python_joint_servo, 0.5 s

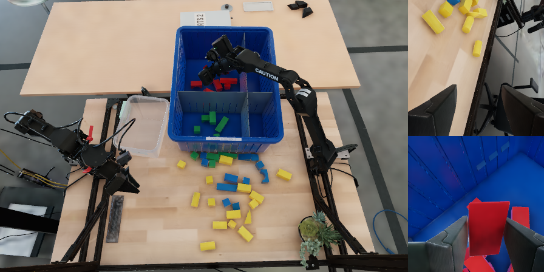R joints -42 131 120 -34 -6 3, 405 2 172, 39 57 -72, 75 -65 -11, 28. L joints -29 35 37 -37 2 -66, -127 254 222, -43 -70 -57, -61 -25 76, 41. Camera -334 20 1026, 44 0 -90, -2 -100 -1
right.servo_j([-0.741, 2.285, 2.088, -0.596, -0.098, 0.055])
right.gripper.move(0.028)
left.servo_j([-0.513, 0.613, 0.646, -0.649, 0.029, -1.149])
left.gripper.move(0.041)

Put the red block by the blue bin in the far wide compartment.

right.servo_j([-0.715, 2.506, 2.144, -0.410, 0.001, -0.165])
right.gripper.move(0.015)
